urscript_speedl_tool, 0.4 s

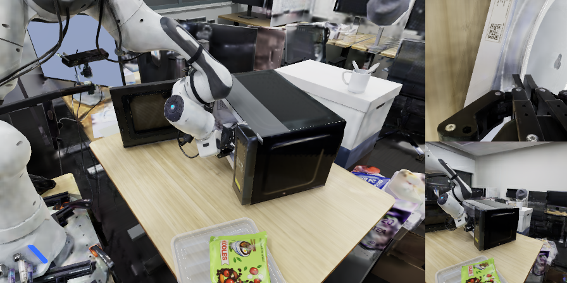R 90 564 746, 56 71 43, 55 -70 45, 9. Camera 624, 0 58 81, 100 0 0

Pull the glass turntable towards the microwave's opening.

speedl(in_tool([0.018, -0.034, -0.035, 0.00, 0.00, 0.00]), a=5)
rq_move(255)
